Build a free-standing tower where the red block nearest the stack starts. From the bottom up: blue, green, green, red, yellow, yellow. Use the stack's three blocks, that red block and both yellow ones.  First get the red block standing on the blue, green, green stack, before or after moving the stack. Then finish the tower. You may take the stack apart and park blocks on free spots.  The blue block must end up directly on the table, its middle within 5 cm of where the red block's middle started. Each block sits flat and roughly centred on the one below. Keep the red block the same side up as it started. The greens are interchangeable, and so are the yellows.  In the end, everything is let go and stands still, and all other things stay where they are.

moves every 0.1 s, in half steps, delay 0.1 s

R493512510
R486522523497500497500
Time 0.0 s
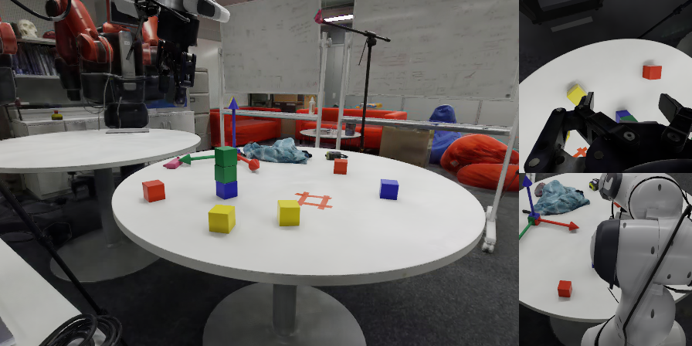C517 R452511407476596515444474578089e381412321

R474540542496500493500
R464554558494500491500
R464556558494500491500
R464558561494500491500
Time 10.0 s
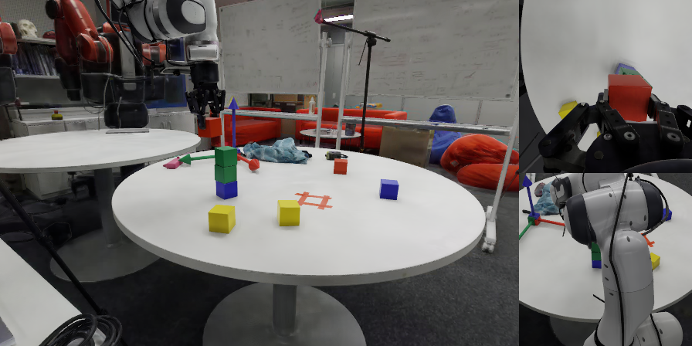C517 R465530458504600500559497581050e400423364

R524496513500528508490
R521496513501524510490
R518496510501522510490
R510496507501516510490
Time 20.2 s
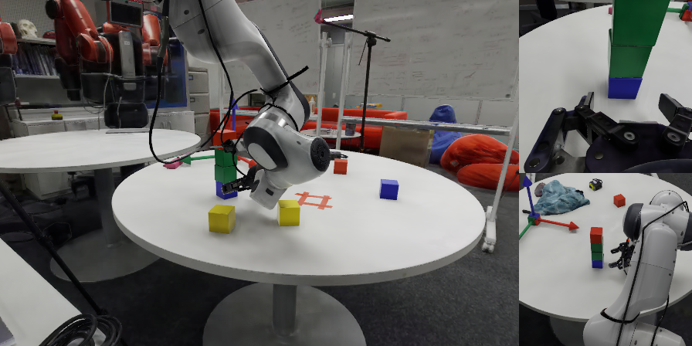C517 R481573452444545570578500563089e447458362

R497496500
hold
hold
hold
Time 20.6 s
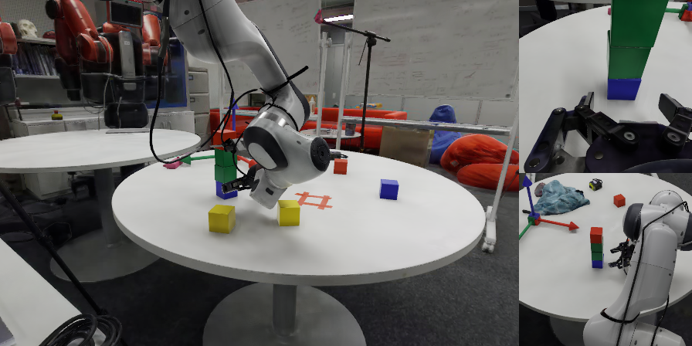C517 R481573452444545570578500563089e446458362

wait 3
R490504507
R482510518
R473518530
R470524535
R473528535
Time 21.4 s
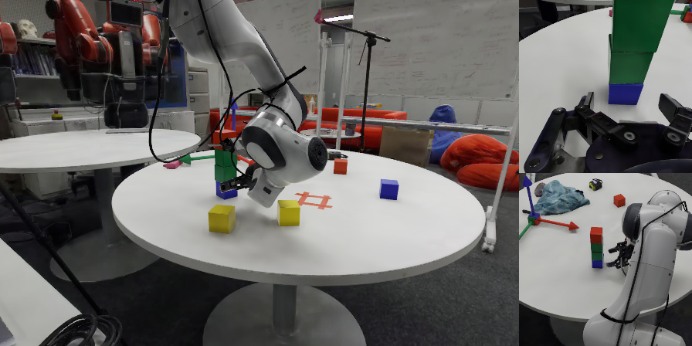C517 R479573454443544569577501563089e446458363

R480532531
R489528523
R494526517
R497524517
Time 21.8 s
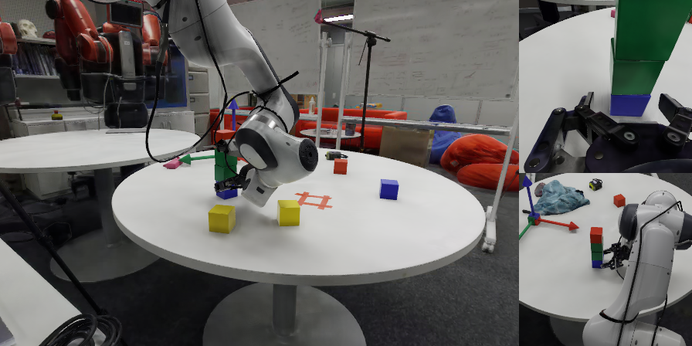C517 R475575458442544569577501564089e445459365

R497524517
R494526520
R494526523
R497524517
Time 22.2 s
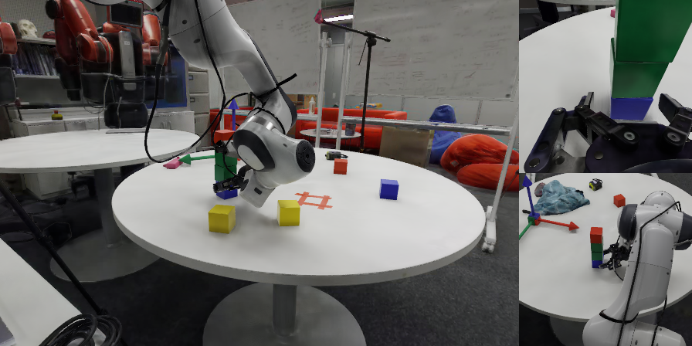C517 R474576460442544569577501564089e445459366

R501522513
R506520509
R507518507
R507518507
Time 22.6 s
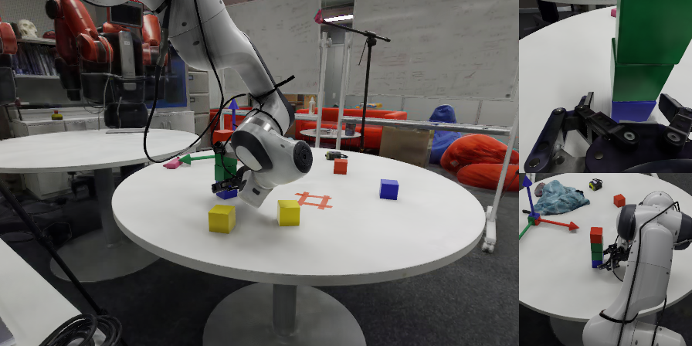C517 R473576461442544569577502564089e445459367

R504516507
R503512506
R503506506
R504502504
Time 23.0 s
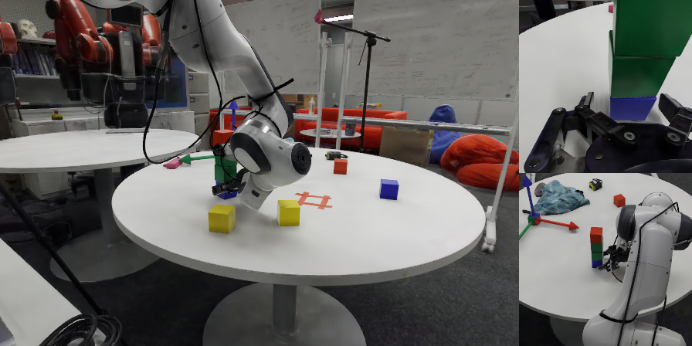C517 R473578461444545569578502562089e445460367

R503500503
hold
hold
hold
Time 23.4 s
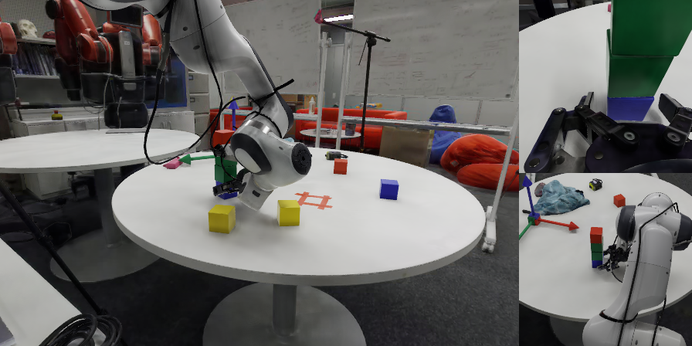C517 R474579462444545569578501563089e445461367

hold
R499498499500500500460
R499498499500500500460
R499498499500500500460
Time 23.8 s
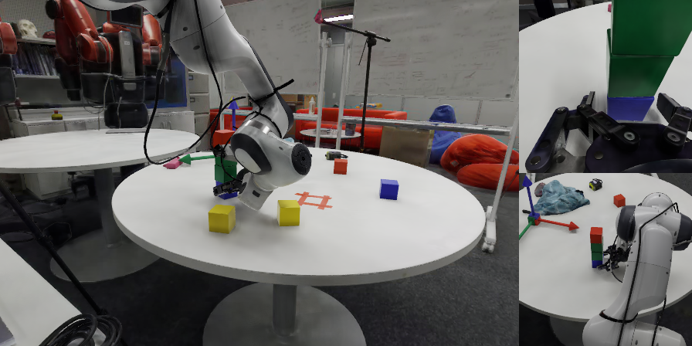C517 R474579462444545569578500563080e445461367

R499498499500500500460
R499498499500500500460
R499498499500500500460
R499498499500500500460
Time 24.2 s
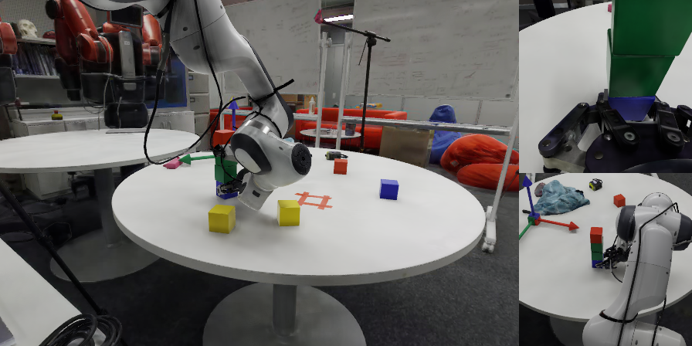C517 R474579462444545569578500563050e445461367

R499498499500500500460
R499498499500500500460
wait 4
R499490499
R499480499
R499470499
R499462499
R499462499
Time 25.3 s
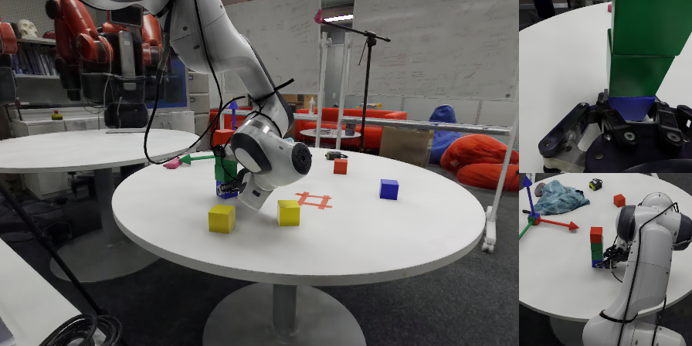C517 R474578462444545569578500563050e445460367

R497468497
R496476496
R493482496
R493484496
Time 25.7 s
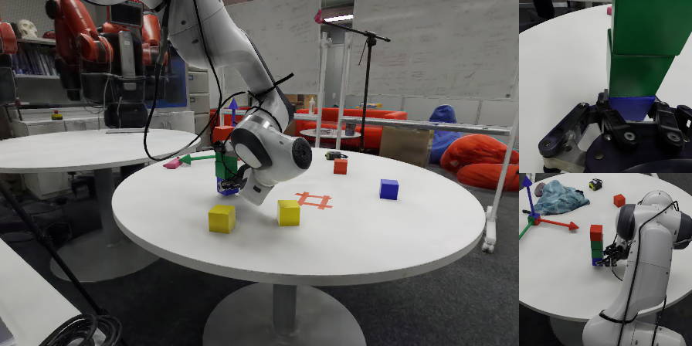C517 R474576462445546570578499563050e444459367

R496484496
R497486497
R499490499
R499494499
